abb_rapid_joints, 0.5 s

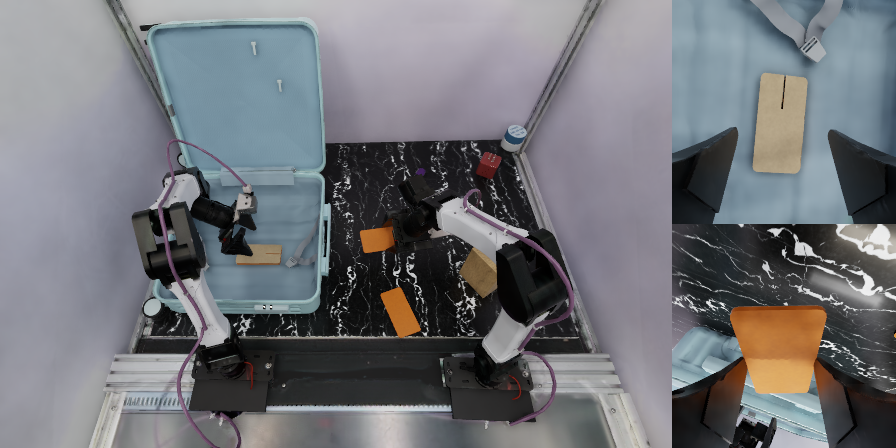R joints 28 98 70 -42 -4 105, 323 -80 102, 27 22 -94, -93 -20 -31, 62. L joints 16 112 83 -80 46 105, 315 297 99, -1 -76 -66, -99 -10 12, 87. Camera -197 10 958, 55 5 -83, 4 -100 -4
T_ROB_R: MoveAbsJ [27.8,97.9,69.6,-42.2,-4.2,105.2], vmax, fine, tool0;
T_ROB_R: g_MoveTo 61.6;
T_ROB_L: MoveAbsJ [16.3,111.5,82.8,-80.2,46.1,105.3], vmax, fine, tool0;
T_ROB_L: g_MoveTo 86.8;

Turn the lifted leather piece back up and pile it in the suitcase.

T_ROB_R: MoveAbsJ [24.5,86.1,56.0,-21.6,-13.4,93.6], vmax, fine, tool0;
T_ROB_R: g_MoveTo 20.9;
T_ROB_L: MoveAbsJ [9.9,111.0,85.5,-87.0,61.4,79.3], vmax, fine, tool0;
T_ROB_L: g_MoveTo 87.2;
